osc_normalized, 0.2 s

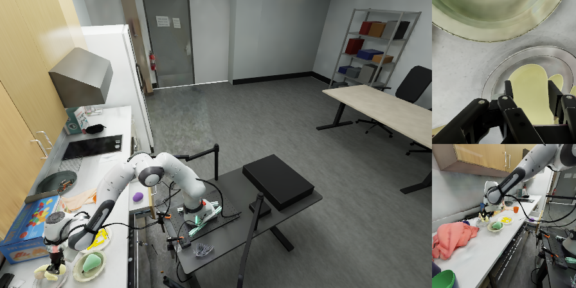R 748 57 260, 30 4 -95, 48 86 18, 40. Camera 318 881 1377, -40 -71 -58, -87 49 0

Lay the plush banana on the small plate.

[0.012, 0.001, -0.040, 0.005, 0.001, 0.004, 1.00]
